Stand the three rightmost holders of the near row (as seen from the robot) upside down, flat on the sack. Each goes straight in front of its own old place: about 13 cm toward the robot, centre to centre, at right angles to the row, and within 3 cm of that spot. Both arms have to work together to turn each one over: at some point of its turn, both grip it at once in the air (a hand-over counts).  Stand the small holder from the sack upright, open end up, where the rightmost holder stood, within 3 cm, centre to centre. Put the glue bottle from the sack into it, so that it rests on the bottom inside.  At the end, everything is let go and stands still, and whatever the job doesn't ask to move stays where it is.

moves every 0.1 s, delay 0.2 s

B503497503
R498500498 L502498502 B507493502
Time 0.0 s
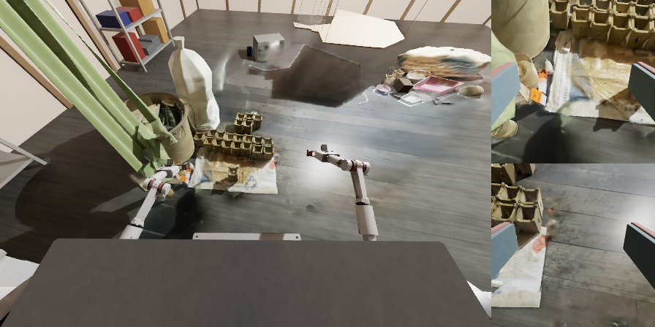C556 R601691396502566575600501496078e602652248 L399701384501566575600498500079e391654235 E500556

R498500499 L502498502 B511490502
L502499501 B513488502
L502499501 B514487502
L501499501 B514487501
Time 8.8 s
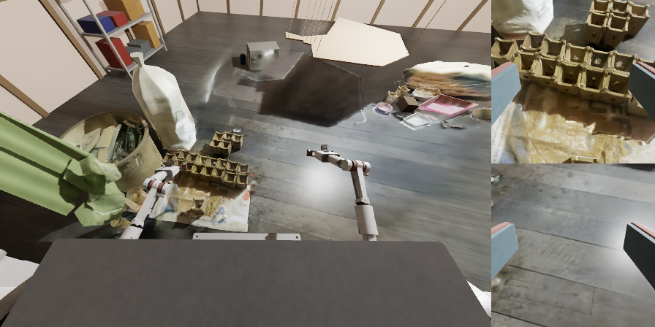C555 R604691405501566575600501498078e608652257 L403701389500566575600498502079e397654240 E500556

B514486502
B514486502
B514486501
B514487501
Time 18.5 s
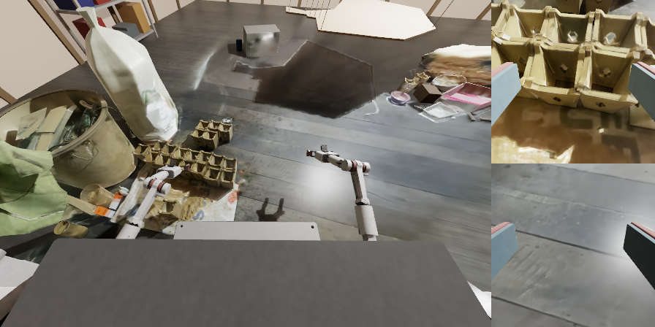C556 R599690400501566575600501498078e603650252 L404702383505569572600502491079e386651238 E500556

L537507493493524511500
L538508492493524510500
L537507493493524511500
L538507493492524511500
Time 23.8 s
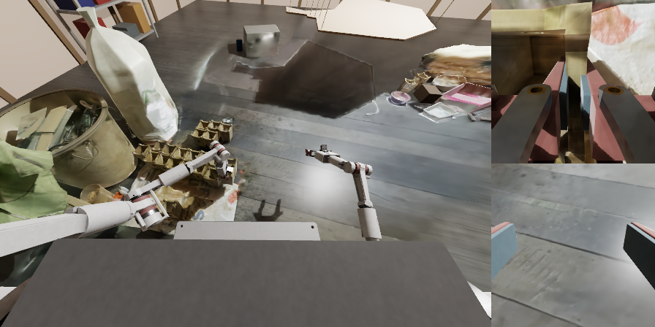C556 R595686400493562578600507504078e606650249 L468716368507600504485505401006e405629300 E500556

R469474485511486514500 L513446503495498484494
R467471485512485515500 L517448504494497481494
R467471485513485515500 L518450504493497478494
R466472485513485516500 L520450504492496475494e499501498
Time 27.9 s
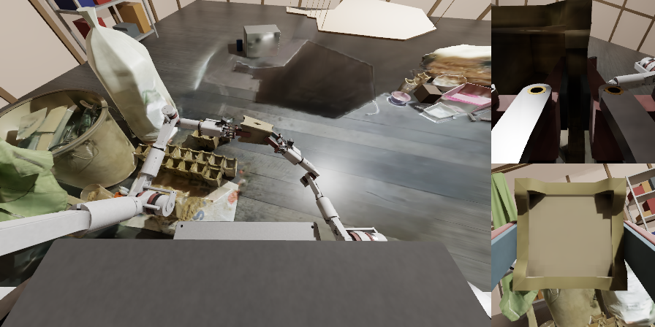C556 R518628378421449533519530594070e583646268 L501624371599508486488471405006e409629299 E500556

R499500500500500500460
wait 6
L500501500500500500540
L500500500500500500540
L500500500500500500540
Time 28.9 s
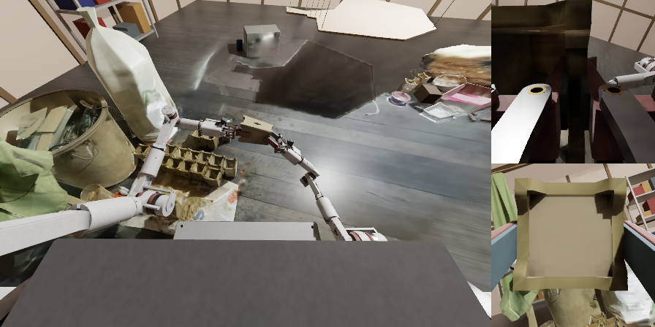C556 R518628378421449533519530594070e583646268 L501624371599508486488471405006e409629299 E500556

L500501500500500500540
L500500500499500500531
L500500500500500500518
L500501501500500500505
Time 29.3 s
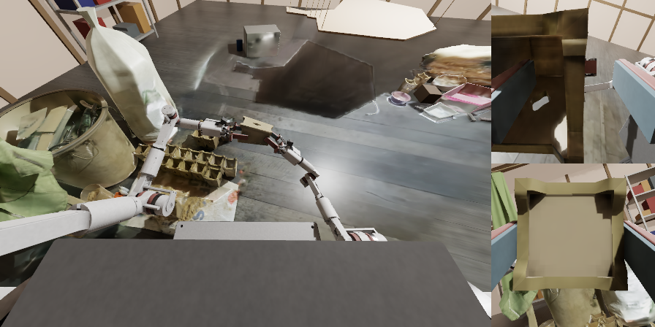C556 R518629378421449533519530593070e583647268 L501624371599508486488472405060e409629299 E500556

hold
hold
hold
L495500501
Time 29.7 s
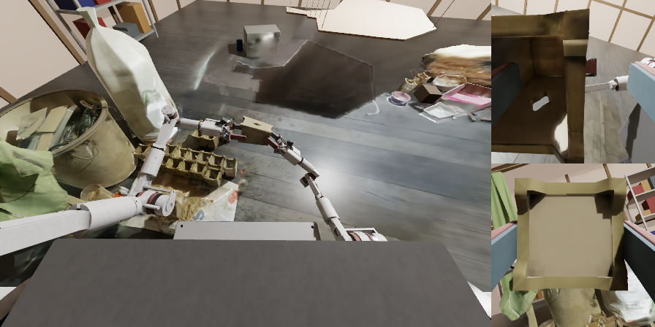C556 R518629378421449533519530593070e583647268 L501624371599508485488472405077e409629299 E500556

L490499502
L480500504501501500500
L470500505
R498503499500500498490 L460506504503503502500
R495506498499499496490 L453512500506506503500
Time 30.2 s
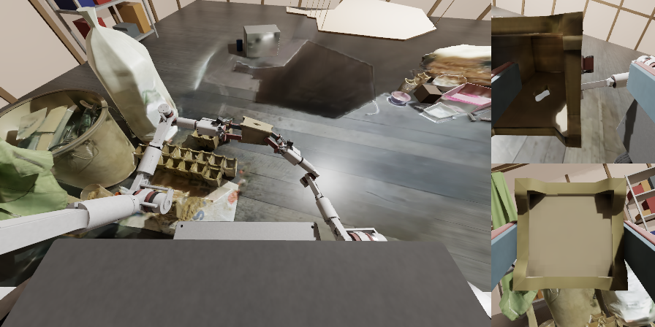C556 R518629378421449533519530593070e583647267 L495624372598508484487472405077e406628300 E500556

R489511494499499491490 L451520496508509504500
R484516492499499487490 L452527491510512506500
R477524488498498482490 L453532487512514507500
R471529485497497478490 L454536484513515507500
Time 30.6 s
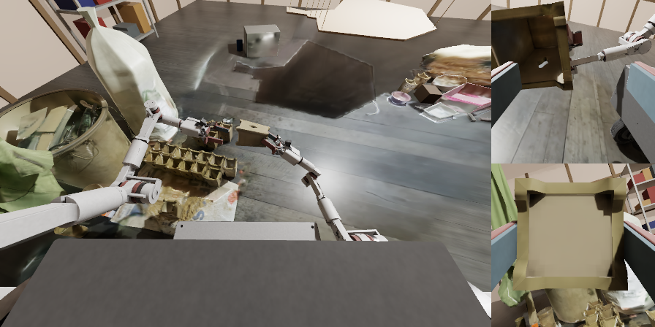C556 R515631377417456533521529593070e584647266 L478629371596513476479480404077e396623305 E500556

R469530483497497476490 L454537482513515508500
R468533483498497474490 L454537482514516508500
R468533483498497474490 L455538482513516507500
R467532483498497474490 L455538482513516508500
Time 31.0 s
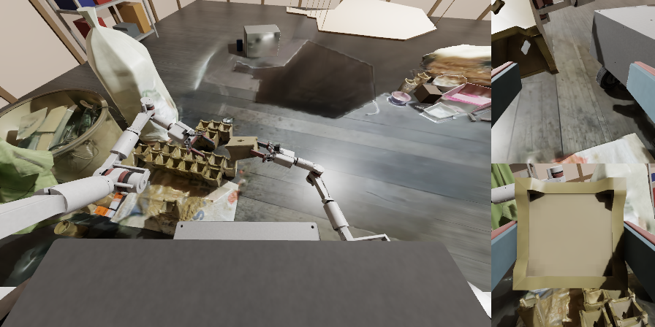C556 R501645370405491530527525593070e591650260 L455647362584532457455499411077e386613312 E500556

R467531483498497474490 L454538482514516508500
R468531483498497474490 L454538481514516508500
R467531483498496474490 L454539481513516508500
R467530484498496474490 L454539481513516507500
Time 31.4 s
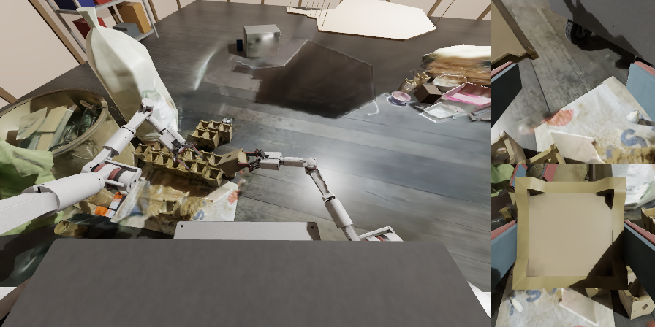C556 R488659364407527526532519593070e596649262 L437661356570549448436510424077e380609313 E500556

R466530484499497474490 L454538480514515507500
R465528485499497475490 L454539480514516508500
R466530485498496476490 L454540480513516508500e479518473
R468531486498496477490 L454539479513516508500e477519469
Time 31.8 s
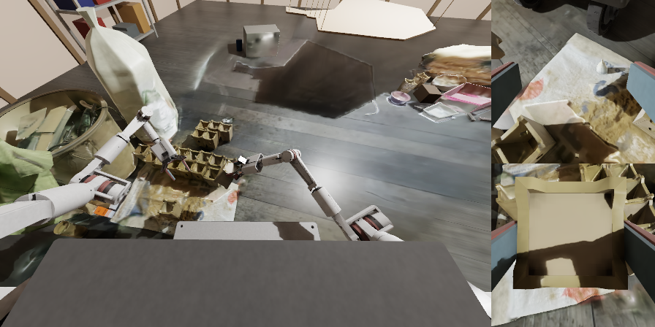C556 R473676356428567519534509594070e587644276 L414680347546570446416516449077e370615305 E500556

R474537488499497482490 L454539479514516507500
R478541491499498486490 L453540479514516507500
R487549494499499491490 L456537480512515508500
R491554495499499495490 L460533481511514507500
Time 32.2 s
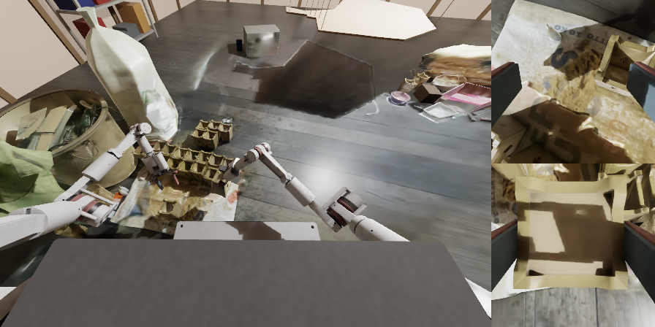C556 R462689351450585515531502595070e571637286 L396695340527584453405515472077e360621293 E500556

R497554497e490499498 L469526485509511505500
R500552497e494500497 L475520487506508504500e476494481
R502545499 L485513491503505502500e481490491
R500537499 L490506495501502502500
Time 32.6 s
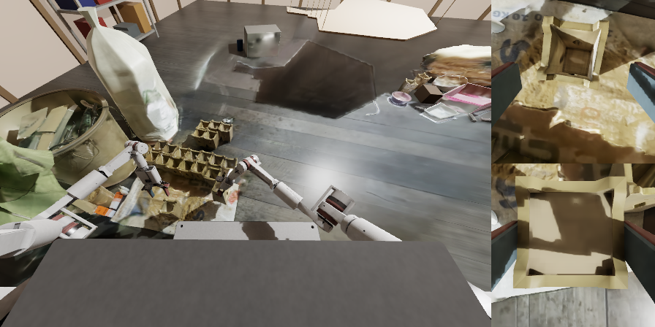C556 R458712349458590513531501595070e562635285 L379709333510593466401509495077e349624279 E500556

R500526498 L496502499
R500517498
R499510500 Le492491503
R500506500 Le491489504
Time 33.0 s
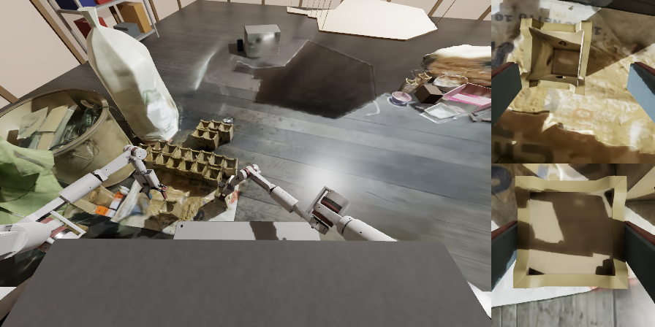C556 R459729348459590513531501595070e558634283 L375713331506595468400506500077e344621276 E500556

R500503500 L497500500
hold
hold
hold
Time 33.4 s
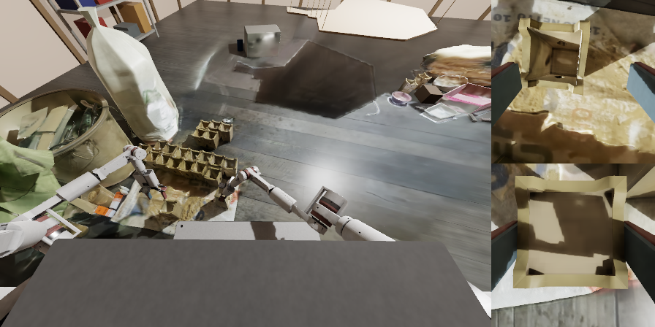C556 R459732348459590513531501595070e556633283 L375712331506595468400506500077e342619277 E500556

R500502500
R500504500
R500504500
R500504500
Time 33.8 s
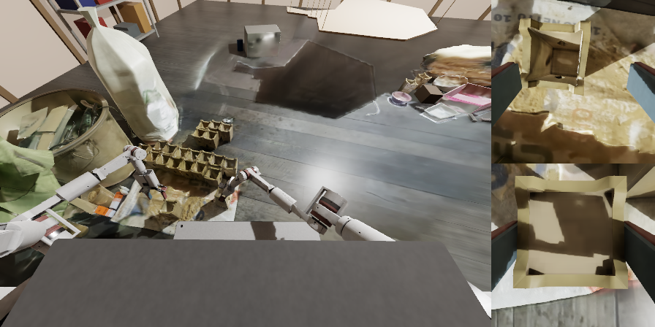C556 R459732348459590513531501595070e556633283 L375713331506595468400506500077e342619277 E500556

R500500500
R500500500
hold
hold
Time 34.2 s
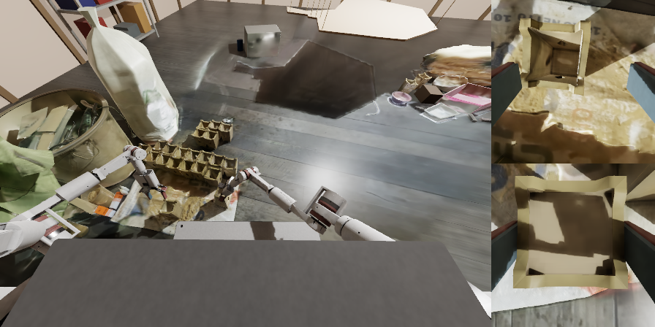C556 R458732349458590513530500595070e555633283 L375713331506595469400506500077e342619277 E500556

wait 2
R500501500500500500514 L500505500501502500462
R500501500500500500510 L499509499501503500462
R501494500500500500508 L498516497500504500472
R500488500 L497522496500506500491e500497505
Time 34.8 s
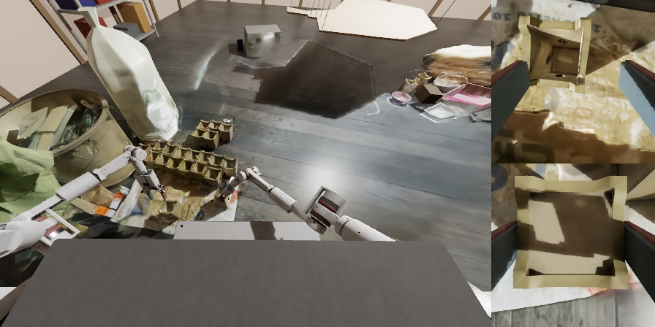C556 R458732349458590513530500595072e556633283 L375714332506595469400506501058e342619277 E500556

R502479501 L498529493500506500500e500498505
R506470503 L495533492500506501500
R516464507501499502500 L498530491500504500500
R525460511501498503500 L501526491
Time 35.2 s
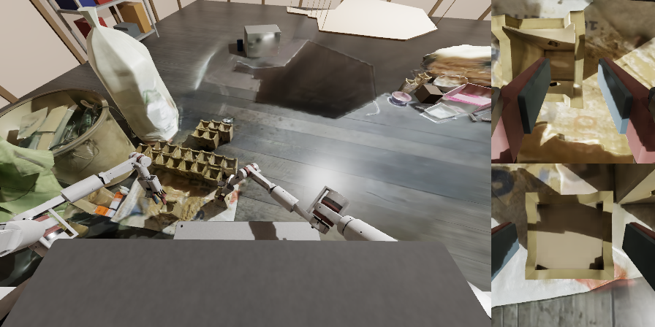C556 R459725349458590513530501595077e560634284 L373724330502595470401506510038e342619278 E500556

R538466516501498504500e546507509 L501520493e500497506
R546470520502498505500e551506507 L501514494e498493509
R554474522502498505500 L497506498
R556475522501497506500 L499502499
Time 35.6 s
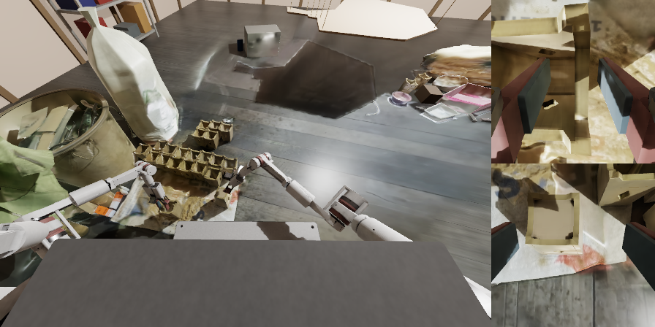C556 R468710352453588512528502596077e573637286 L374734326503595469401507512038e344620278 E500556

R558477523501497505500
R558477523502498505500 Le498494507
R557476522502498505500 Le497493508
R557476523501498505500
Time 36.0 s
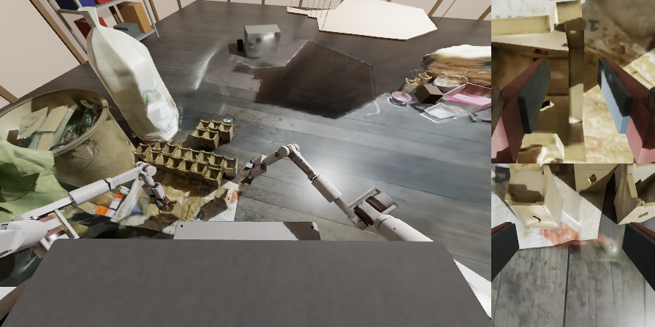C556 R495697362445583511522501598077e597638287 L374736326502595469401506512038e343619279 E500556

R555477522501498506500
R554477522502498505500
R545481519501498504500
R536485515501499504500e513495501
